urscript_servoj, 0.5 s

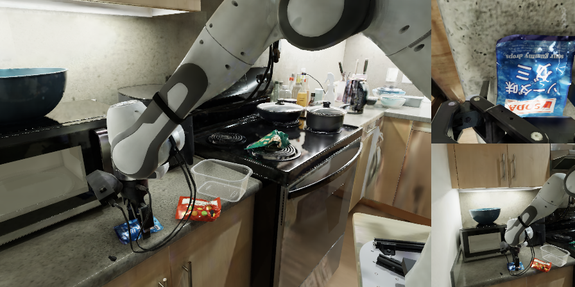R joints 3 47 -2 -94 1 141 124, 681 21 3, 0 0 -100, 86 -52 0, 88. Camera 254 519 475, 36 -87 -34, -93 -38 0
servoj([0.0562, 0.8148, -0.0273, -1.6434, 0.0138, 2.4653, 2.1586])
rq_move(2)

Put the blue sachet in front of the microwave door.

servoj([0.0519, 0.8107, -0.0236, -1.6331, 0.0165, 2.4481, 2.1602])
rq_move(145)
